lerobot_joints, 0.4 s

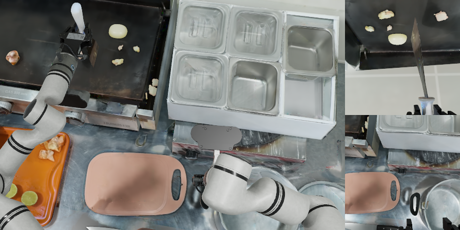R joints 129 50 -133 -69 -56 -116 250, 256 -73 418, 25 3 -97, 12 -99 0, 54. L joints -47 -54 96 87 135 54 -41, 627 342 438, 96 3 -27, -3 100 1, 26. Camera 2 -21 1329, 41 7 -91, 17 -99 0
{"right_j1.pos": 129.0, "right_j2.pos": 50.2, "right_j3.pos": -132.9, "right_j4.pos": -69.4, "right_j5.pos": -56.2, "right_j6.pos": -115.7, "right_j7.pos": 249.8, "right_grip.pos": 85, "left_j1.pos": -47.2, "left_j2.pos": -54.4, "left_j3.pos": 96.0, "left_j4.pos": 86.5, "left_j5.pos": 135.0, "left_j6.pos": 54.1, "left_j7.pos": -41.1, "left_grip.pos": 41}

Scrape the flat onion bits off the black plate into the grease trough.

{"right_j1.pos": 129.0, "right_j2.pos": 50.2, "right_j3.pos": -132.9, "right_j4.pos": -69.4, "right_j5.pos": -56.2, "right_j6.pos": -115.7, "right_j7.pos": 249.8, "right_grip.pos": 87, "left_j1.pos": -44.5, "left_j2.pos": -54.2, "left_j3.pos": 95.4, "left_j4.pos": 82.8, "left_j5.pos": 132.6, "left_j6.pos": 49.6, "left_j7.pos": -37.4, "left_grip.pos": 0}
